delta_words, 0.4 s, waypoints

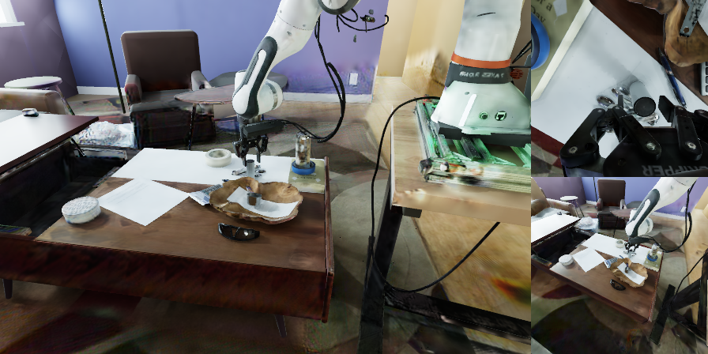R -54 543 1101, 3 100 0, -88 2 -48, 56. Camera 621, 0 48 87, 100 0 0

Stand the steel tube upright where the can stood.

R left 6 down 10 away 2 tipleft 1
